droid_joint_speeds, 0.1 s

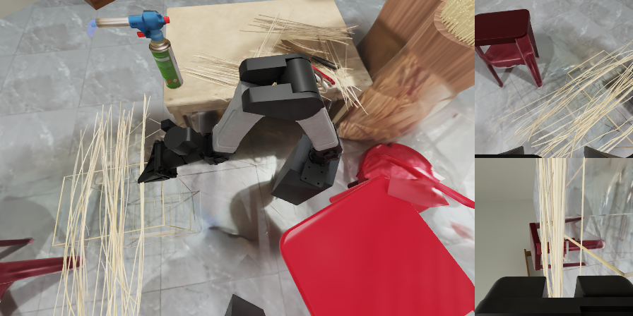R joints 28 123 55 50 -4 89, 451 -2 61, 80 51 -31, -27 -16 -95, 3. L joints -1 72 72 -41 0 1, 339 299 240, 76 -1 -65, -3 -100 -1, 74. Camera 141 29 608, 15 -35 -93, -91 -41 0

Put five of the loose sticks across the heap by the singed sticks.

[0.05, -0.05, 0.03, -0.20, 0.04, 0.03, 1.00, 0.00, 0.00, 0.00, 0.00, 0.00, 0.00, 0.01]
